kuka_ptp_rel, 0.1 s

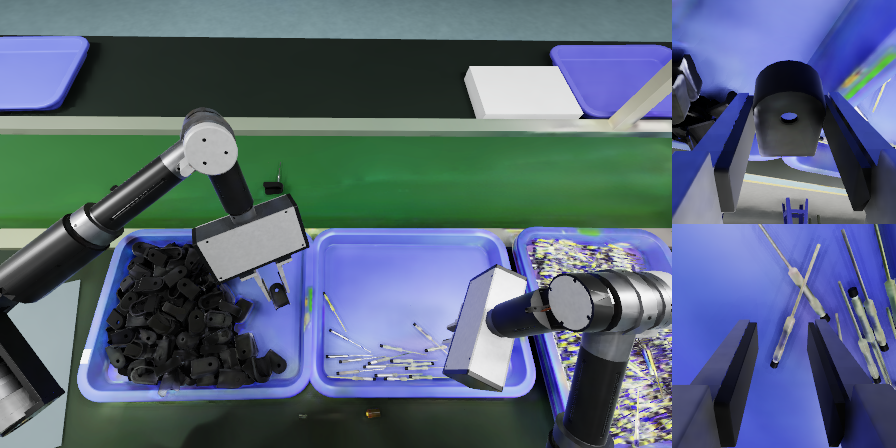R joints 107 -88 -89 -115 5 130 119, 331 -300 67, 4 4 -100, -89 45 -2, 20. L joints -127 -105 141 -73 -49 110 -89, 407 3 90, -42 -19 -89, 41 -91 0, 26. Camera 253 -92 630, 47 -2 -88, -1 -100 2

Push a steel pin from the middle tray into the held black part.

R: PTP_REL {A1 -0.04, A2 -1.13, A3 -0.25, A4 0.75, A5 -2.84, A6 -0.23, A7 3.58}
R: GRIP(20.0)
L: GRIP(0.0)
